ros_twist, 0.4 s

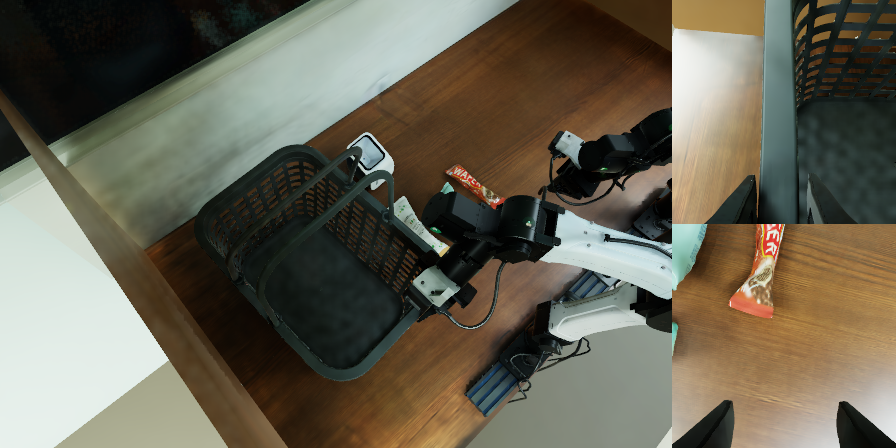R 217 -2 164, 45 9 -89, 20 -98 1, 48. L 194 487 274, -1 70 -71, 99 8 7, 25. Camera 121 720 1011, 35 -28 -89, -64 -77 -1

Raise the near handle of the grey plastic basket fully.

right_twist: {linear: {x: 0.000, y: 0.000, z: 0.000}, angular: {x: 0.00, y: 0.00, z: 0.00}}
right_gripper: {position: 0.049}
left_twist: {linear: {x: -0.001, y: -0.002, z: 0.025}, angular: {x: 0.00, y: 0.00, z: 0.00}}
left_gripper: {position: 0.046}
